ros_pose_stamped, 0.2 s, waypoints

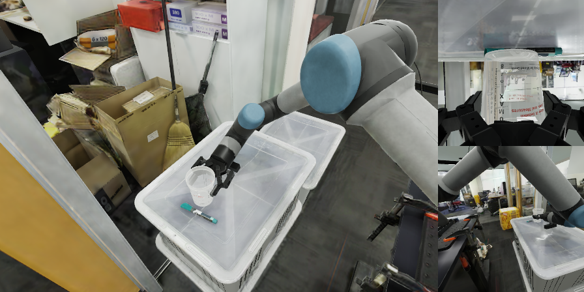R 706 86 78, -2 97 -22, -100 -1 1, 78. Camera 363 410 702, 45 -57 -69, -82 -57 -6
pose: {position: {x: 0.7064, y: 0.0858, z: 0.0782}, orientation: {x: -0.554, y: 0.552, z: 0.447, w: 0.434}}
gripper: {position: 0.0783}

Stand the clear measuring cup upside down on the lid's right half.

pose: {position: {x: 0.7078, y: 0.0843, z: 0.0974}, orientation: {x: -0.555, y: 0.551, z: 0.446, w: 0.435}}
gripper: {position: 0.0383}
